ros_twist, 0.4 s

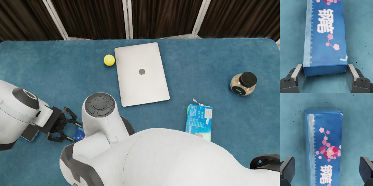R 269 131 94, -11 18 -98, -93 34 17, 74. L 306 248 26, -18 -59 -79, -93 37 -6, 49. Camera 160 -38 866, 37 4 -93, 9 -100 -1

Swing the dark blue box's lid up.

right_twist: {linear: {x: -0.003, y: 0.025, z: -0.013}, angular: {x: 0.03, y: 0.01, z: -0.02}}
right_gripper: {position: 0.074}
left_twist: {linear: {x: 0.000, y: 0.000, z: -0.006}, angular: {x: 0.00, y: 0.00, z: 0.00}}
left_gripper: {position: 0.009}
